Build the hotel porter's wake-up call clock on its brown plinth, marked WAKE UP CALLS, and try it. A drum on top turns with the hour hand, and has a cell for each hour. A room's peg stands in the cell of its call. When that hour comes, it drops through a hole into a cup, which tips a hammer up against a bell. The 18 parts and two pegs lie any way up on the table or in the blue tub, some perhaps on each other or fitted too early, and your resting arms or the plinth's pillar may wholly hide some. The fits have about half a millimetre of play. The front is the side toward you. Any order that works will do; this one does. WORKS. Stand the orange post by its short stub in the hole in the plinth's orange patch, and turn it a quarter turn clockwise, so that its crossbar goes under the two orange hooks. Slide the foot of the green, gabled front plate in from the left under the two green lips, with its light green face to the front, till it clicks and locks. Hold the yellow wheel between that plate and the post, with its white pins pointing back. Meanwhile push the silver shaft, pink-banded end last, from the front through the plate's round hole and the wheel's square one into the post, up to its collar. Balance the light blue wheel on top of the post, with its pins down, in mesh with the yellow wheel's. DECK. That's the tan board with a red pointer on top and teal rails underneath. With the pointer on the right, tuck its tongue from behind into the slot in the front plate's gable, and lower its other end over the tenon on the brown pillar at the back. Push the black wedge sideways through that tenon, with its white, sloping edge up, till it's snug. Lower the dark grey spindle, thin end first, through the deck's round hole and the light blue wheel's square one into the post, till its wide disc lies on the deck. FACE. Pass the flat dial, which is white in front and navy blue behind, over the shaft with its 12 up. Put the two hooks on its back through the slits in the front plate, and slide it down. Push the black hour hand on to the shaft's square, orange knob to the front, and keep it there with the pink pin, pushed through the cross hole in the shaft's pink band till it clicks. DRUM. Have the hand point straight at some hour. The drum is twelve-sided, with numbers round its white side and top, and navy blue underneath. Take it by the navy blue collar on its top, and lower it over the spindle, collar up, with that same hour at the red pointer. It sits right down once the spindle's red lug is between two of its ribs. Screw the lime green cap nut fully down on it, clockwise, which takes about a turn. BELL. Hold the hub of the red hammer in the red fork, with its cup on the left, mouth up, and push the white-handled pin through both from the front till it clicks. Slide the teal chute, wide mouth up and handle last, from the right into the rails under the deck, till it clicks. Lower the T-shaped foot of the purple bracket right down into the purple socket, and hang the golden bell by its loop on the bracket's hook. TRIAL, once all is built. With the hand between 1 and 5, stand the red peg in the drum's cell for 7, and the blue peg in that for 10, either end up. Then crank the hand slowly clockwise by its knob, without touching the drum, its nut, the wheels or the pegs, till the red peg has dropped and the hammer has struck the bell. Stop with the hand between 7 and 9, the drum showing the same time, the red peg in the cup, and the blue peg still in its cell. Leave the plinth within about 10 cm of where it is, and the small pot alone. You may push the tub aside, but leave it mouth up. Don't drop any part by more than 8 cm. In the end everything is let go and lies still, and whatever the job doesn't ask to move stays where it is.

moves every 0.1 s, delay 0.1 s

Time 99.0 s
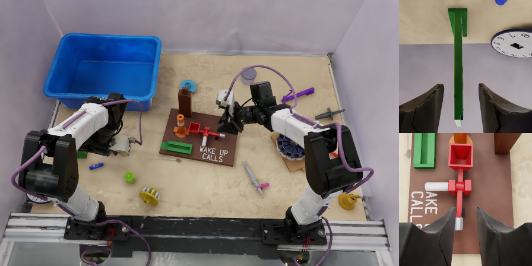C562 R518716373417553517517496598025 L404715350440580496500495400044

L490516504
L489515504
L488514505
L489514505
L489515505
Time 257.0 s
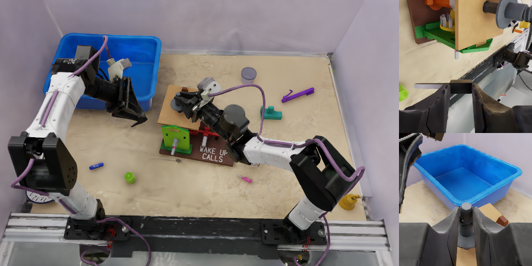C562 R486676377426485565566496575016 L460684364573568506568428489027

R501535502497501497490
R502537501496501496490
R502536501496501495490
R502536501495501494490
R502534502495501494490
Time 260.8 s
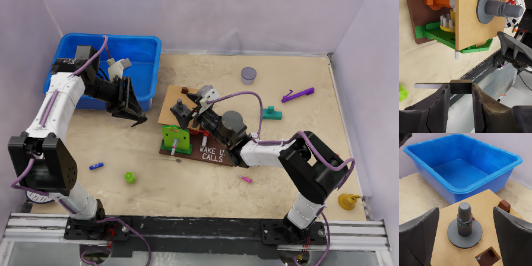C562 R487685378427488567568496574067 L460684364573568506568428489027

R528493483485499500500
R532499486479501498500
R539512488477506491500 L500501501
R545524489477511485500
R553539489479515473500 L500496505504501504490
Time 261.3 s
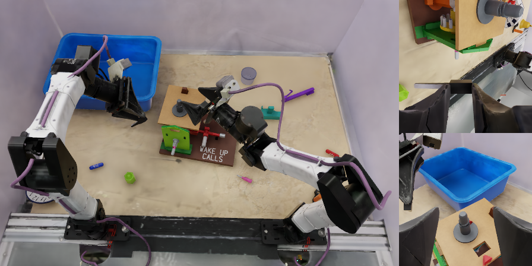C562 R498669372428487568568505573067 L460684364573568506568428489027

R559552490480518464500 L501490509509501507490
R562564490482518453500 L507474521521503514490
R563568489484516446500 L514457532532505519490
R559570487485511441500 L526443543540506521490
R556572484484506438500 L534440549543505521490
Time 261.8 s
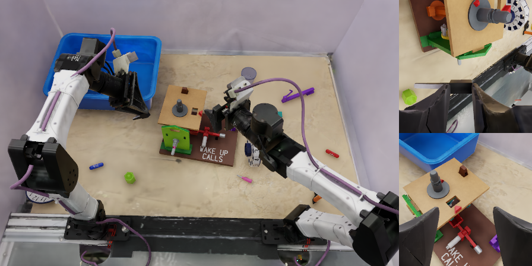C562 R516674367442519580579490560067 L464678367567573513574438474027

R551573481482500436500 L542453551539502520490
R546571477481496435500 L548466554535500519490
R539568473480492437500 L552486555529497519490
R536563470480491439500 L555501556524495520490
R535552470482490443500 L554514550520492519490
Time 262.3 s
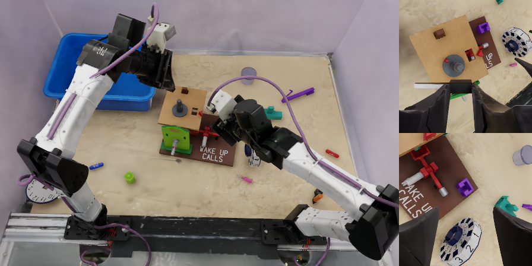C562 R527692363468561572561455565067 L485664377556574538577471443027

R533542472484490447500 L553519544518489518490
R531535473486489451500 L547526535513485515490
R530530475488489454500 L542530529509482512490
R529526477490489458500 L532531525505479507490
R529522480491490461500 L524531522502478503490
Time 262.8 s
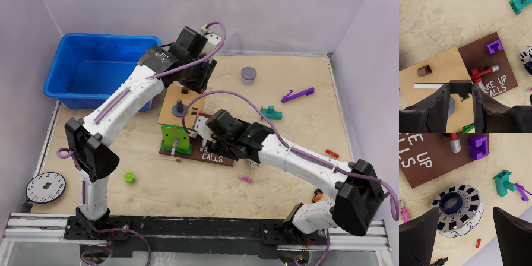C562 R531704356493581559529445579067 L506675383540578547581494441027

R529518484492492464500 L514527520501479501490
R527515487493493467500 L509522520502482500490
R524518490494495472500 L504514518503486499490
R522520491495496477500 L502510517505489498490
R520519492496497482500 L501507514505491498490
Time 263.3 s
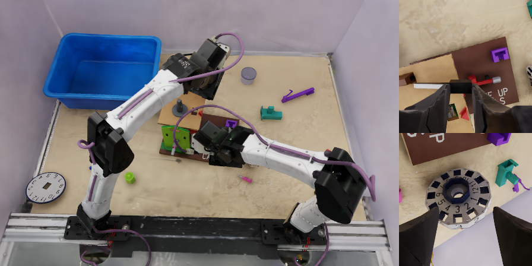C562 R534711351513584552504447585067 L512688386528583549589498454027

R520517491496498484500 L499510511504492499490
R519514491497498486500 L498503510504493499490
R517511492497498488500 L499497511505493498490
R517509492497498488500 L499492511505494498490
R516508492497498489500 L499493510505494498490
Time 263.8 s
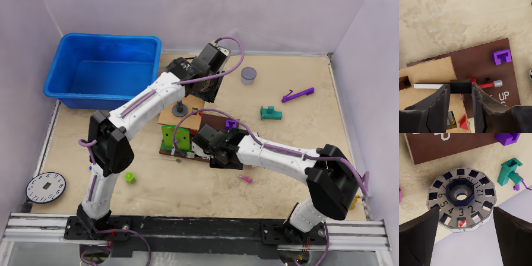C562 R535715351518584551501448585067 L512692387527583549590497456027

R516508492497498488500 L498493510505494499490
R517508492497498488500 L498493509505494499490
R515507492497498489500 L498494509504494499490
R513504494497498491500 L498495506503496499490
R508501496498499495500 L499496504502497499490
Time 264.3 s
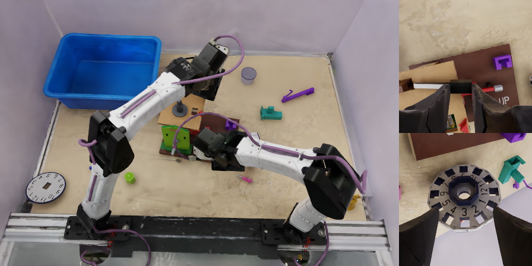C562 R537717350522584550497449586067 L512692389525581552591498459027

R505499498 L500497502
R503500498 L500498501
R501500499 L501498500
hold
hold
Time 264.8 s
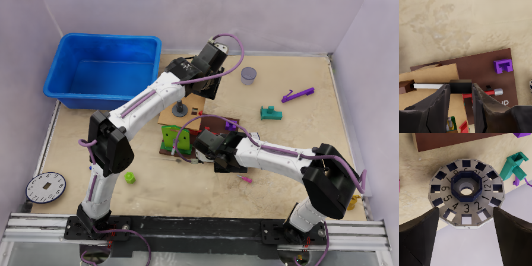C562 R539717349525583549494451587067 L512691390524580554592498461027

hold
hold
hold
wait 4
L499502499
L499503498
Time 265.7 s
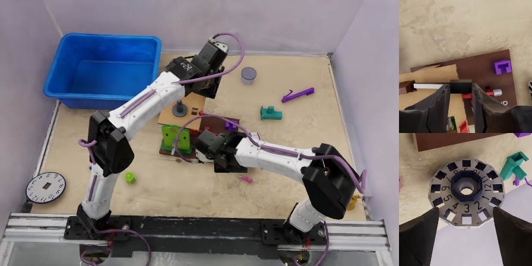C562 R539717349525583549494451587067 L512690390525580555592498461027

L500502498
R501503502 L500504499
R503506505 L500505500500501499490
R505513508 L499507499
R505518512 L498510499
R506521515 L498509497
R506523516 L499505498
R503522514
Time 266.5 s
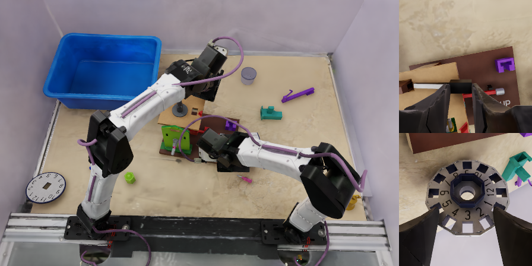C562 R542720351526583549494451587067 L512693389524581554592499461027

R501519512499498500500
R499515510
R499513508
R500511505
R501509503
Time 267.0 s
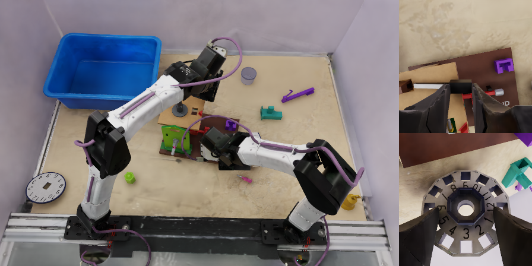C562 R544725354526583550493450587067 L512693389525580555592497461027

R500508502
R500508502
R501507502
R501507502
R501507501
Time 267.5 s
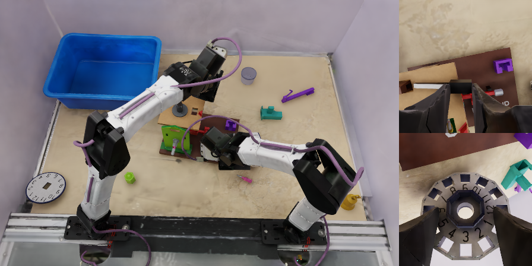C562 R544726355525583550493450587067 L512693389526579555592497460027

R500504500
R499502500
hold
hold
hold
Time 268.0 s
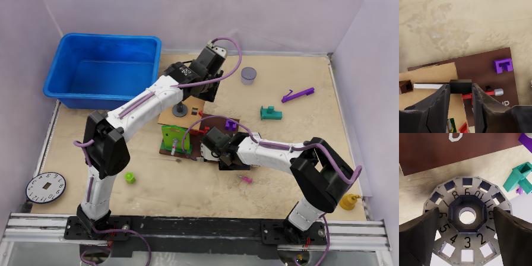C562 R544727355525584549493452587067 L512693389526579555592497460027

hold
R500499500500500500464 L498501501
R500499500500500500464 L497501501
R500499500500500500473 L497501502
R500500500500500500486 L497501502
R501500500500500500486 L497502502499500502490
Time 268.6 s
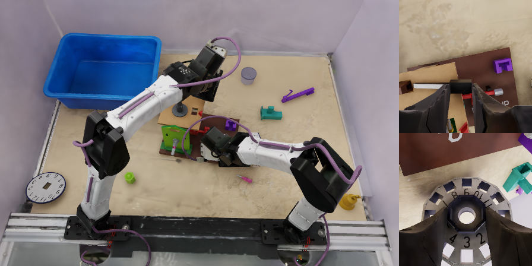C562 R544727355525584549493452587045 L512693389527579554591496460027

R500500500500500500486 L497502501
R501500500 L497502501
L498501500
L498501500
L498501500
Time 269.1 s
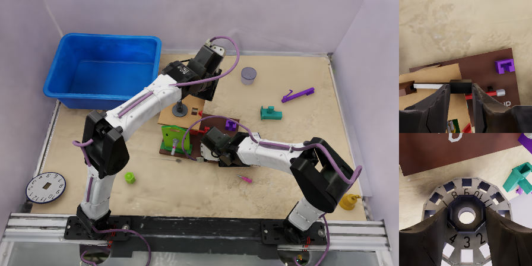C562 R544727355525584549493452587045 L511693390527580554592497460027

L497501500
L497501500
L497501499
L498501499
L498501499
L498501499
L498501499
L498501499
L498501499
L498501499
L498501499
L498501499
L498501499
L498501499
L498501499
R500498499 L499501498
R500496499 L500501497
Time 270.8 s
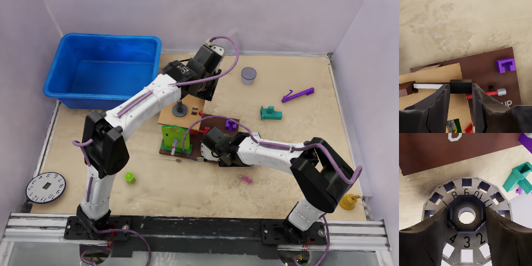C562 R544727355525584549493451587045 L510693390527580554591497459028

R501492500 L500501497
R502489500 L499501496
R504485501 L499501495
R506481502 L499501495
R507478503 L498501494
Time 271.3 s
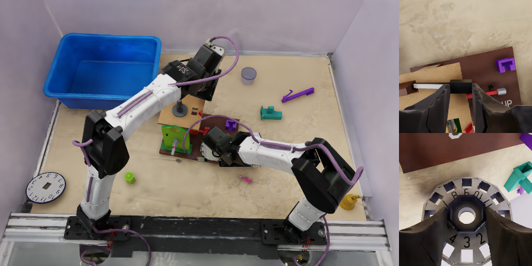C562 R544727355525584548493452588045 L510693390527580554591497459028

R506476505 L498501494
R506475505 L497501495500498500490
R505475505 L497502495
R503476506 L496502496500496500490
R501476507503499500490 L496502498500494500490
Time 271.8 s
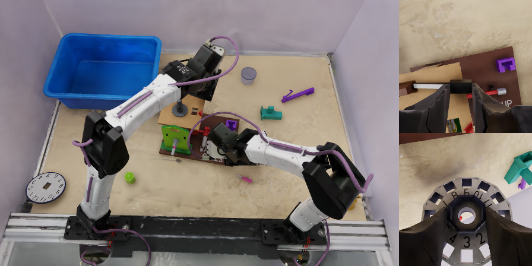C562 R548723354526585546493454588045 L510693390526580554591497459028

R498480507503499501490 L497501501500491499490
R497482507503499501490 L496501503500487499490
R496484507503499501490 L494501506500485500490
R496485507504499501490 L492502508499484500490
R495485507504500501490 L492505507499486501490
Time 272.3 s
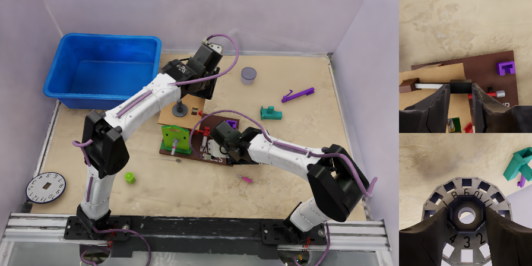C562 R549721354526585546493454589045 L510692391524580556594496466027

R495485508504500501490 L490506507500487502490
R496486507504500501490 L488506507500489502490
R498490505503500500490 L486507506500491503490
R501495502 L484507506500493504490
R502498501 L482507506500493504490
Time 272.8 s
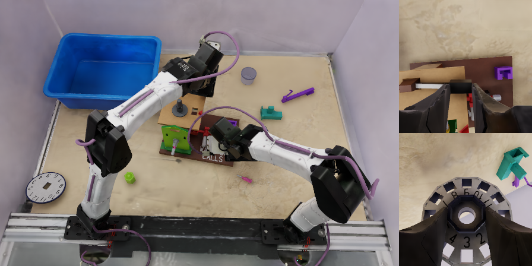C562 R548718356524584548494452587045 L510692392522579557596493472027

L483507505500494504490
L484507505500494504490
L484507505500494504490
L484507505500495505490
L485507505500495505490
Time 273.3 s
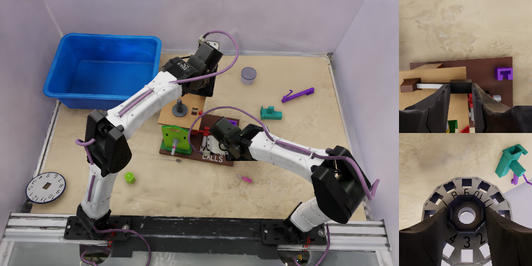C562 R548717356525584549493451587045 L509692392522580557596493474027

L486507504500495505490
L489506503501496504490
R500502500 L496504501501498503490
L503502499
R500502500 L508501497500502498490
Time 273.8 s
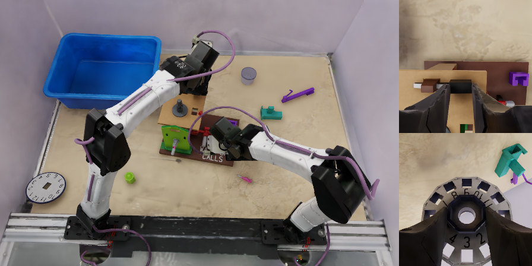C562 R548717356525584549493451587045 L503693395513580558598499480027

L509501497500503498490
L509501497500503498490
L508501498499502498490
L507501498
L506501499
L506501499
L506501499
L503501500
L500501500500501499490
L497501501500500500490
L494501502
L491502502500499501490
L489502502500499502490
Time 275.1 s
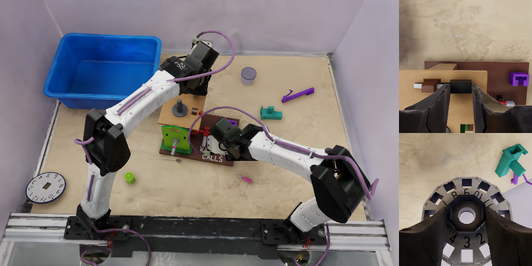C562 R549717356526584549493451587045 L503693395513580559598499480027

L488502501500498503490
L485502502500498504490
L482503503500497504490
L479503503500497505490
L477503503500496505490
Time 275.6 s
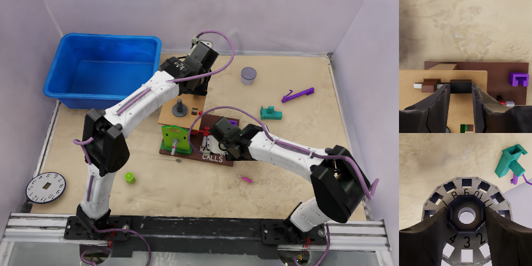C562 R548717356525584549493451587045 L503693395513580559598498480027

L475503504500496506490
L475503504500496506490
L476503504499496507490
L476503504499496507490
L476503504499496507490
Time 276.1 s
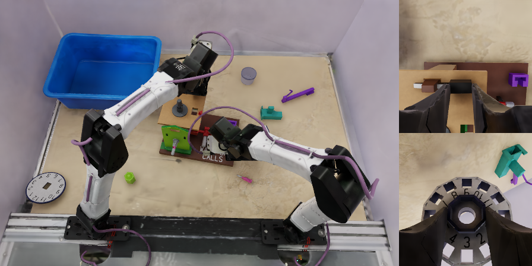C562 R548717356525584549493451587045 L503693395514579560598498480027

L476503504499496507490
L476503504499496507490
L476503504499496507490
L477503503499496506490
L478502504499496506490
L479502504500497506490
L479503504500497506490
L479503503500497506490
L480503503500497506490
L480503503500497506490
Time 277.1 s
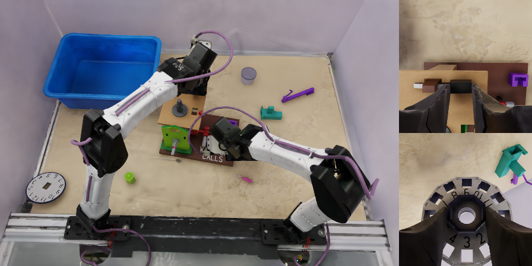C562 R548717356525584549493451587045 L503693395514579560598497480027

L480503503499496506490
L479503504499496506490
L479503504499496506490
L480502503499496506490
L479502504499496506490
L500500500500500500490
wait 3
L500501499500500501514
L503501499500500501509
L502501499499500501507
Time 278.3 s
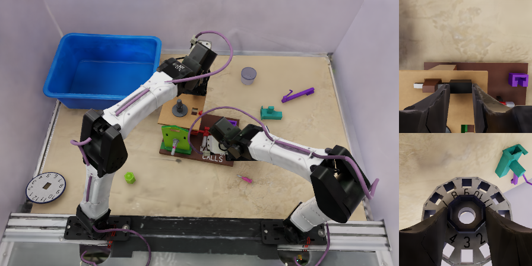C562 R548717356525584549493451587045 L502693395513579560598498480033

L507500498
L508497498
L509495498
L509492498
L509489498
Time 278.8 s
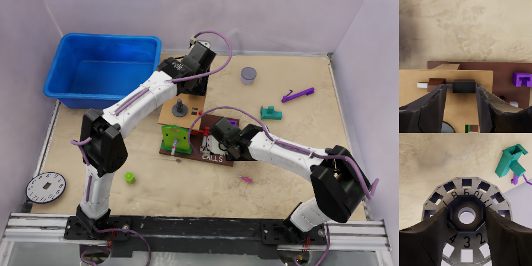C562 R548717356525584549493451587045 L501694395512580559598499481037

L510485498
L510480498
R499500499 L506472499501501497500
R499501499499499501490 L501464500503502496500
R499494499499499505490 L488455500503500492500
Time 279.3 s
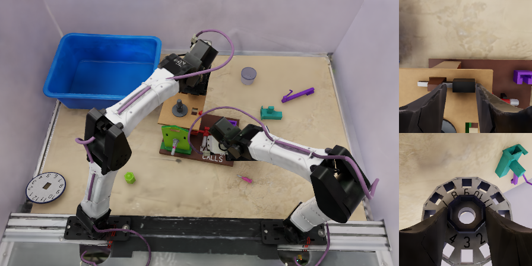C562 R548717356525584549493451587045 L501693395511582557598501480037

R500487501499500509490 L475450502504498489500
R494476504502503519490 L463447499503496486500
R490466507505507527490 L465444493504498482500
R480456511509511535490 L469455481500504483500
R471449515511514541490 L470471476497508486500
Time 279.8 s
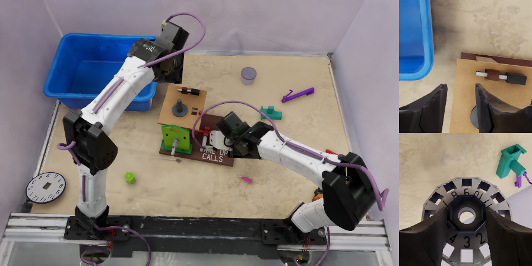C562 R549713357515586549503450587045 L479682396505584555600500491035

R458436521515516551490 L471489470492513490500
R449425526518517560490 L471501466490517493500
R441413530519515566490 L471510459487521494500
R435403531520513569490 L469514454485524493500
R431403528517508565490 L466518450485525492500
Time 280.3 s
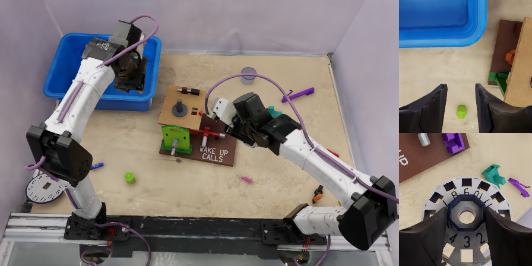C562 R539694363482575563546450573045 L452684384504592538599500488035

R429405524515504561490 L464522448485525491500
R426413520511500557490 L462526448487524491500
R424418518508498554490 L461528450489522491500
R420431517505495549490 L461529453492520492500
R417441515503492544490 L460530456494519494500
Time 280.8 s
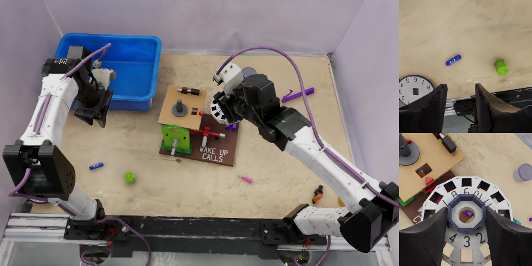C562 R520673372454548574575477562045 L424696359507599508597495475035

R420454513504490535490 L461530460496518496500
R426461511506489528490 L461530465498517498500
R435467509508490521490 L463528471499515500500
R443471507510490516490 L462527476500514503500
R452475504510491513490 L465524483502513504500
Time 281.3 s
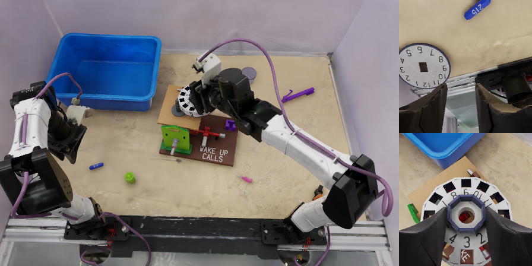C562 R500673377441539571576495565045 L403709335508599488594489467035

R449484502509490512490 L467524487503512505500
R452492500507490512490 L471521492504511505500
R457500496503489510490 L474520497505510505500
R460501496502489510490 L481519504507508504500
R463501495501490510490 L487520510508505503500
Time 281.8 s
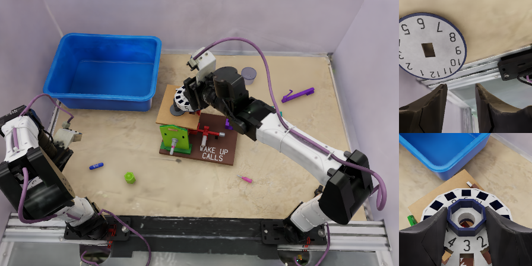C562 R495670380440533573576493565045 L390717321502598478591489461035

R464502495501490509490 L495517515509504502500
R465502495501490509490 L499515518510502501500
R465502495501490509490 L501510521510502500500
R465502495501490509490 L501506522510501500500
R465502495501490509490 L501503524510501500500
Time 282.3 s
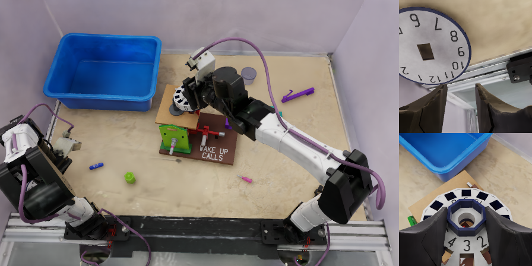C562 R495670380440533573575493565045 L388722318500597476590490458035

R465502495501490509490 L502503523510501500500
R465502495501490509490 L502503523510501500500
R465502494500490509490 L502503523510501500500
R466502494501490509490 L503502521509501500500
R466502495500490509490 L504501517507500499500
